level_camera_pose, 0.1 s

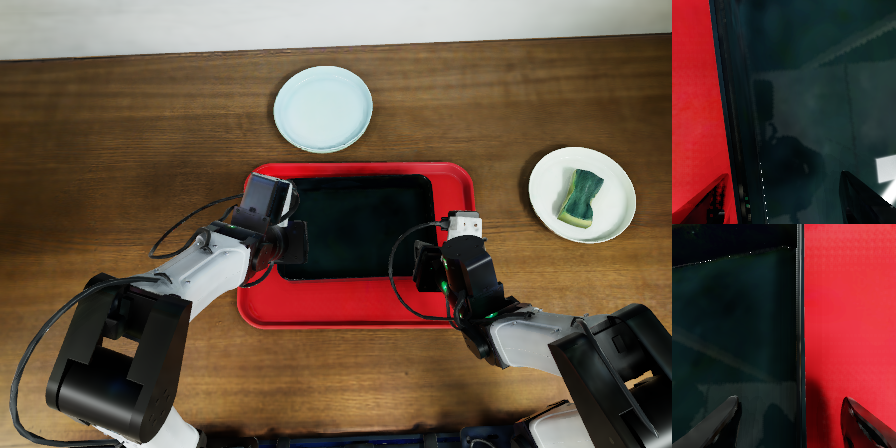R 146 880 302, -19 67 72, 97 24 3, 47. L -93 884 318, 21 91 36, 98 -20 -7, 52. Camera 916, -1 93 37, 100 2 0
R537720325481567572597524503047 L477721329521591536598480493052

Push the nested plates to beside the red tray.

R538718328484564575597522501048 L474720332518590540598480500052
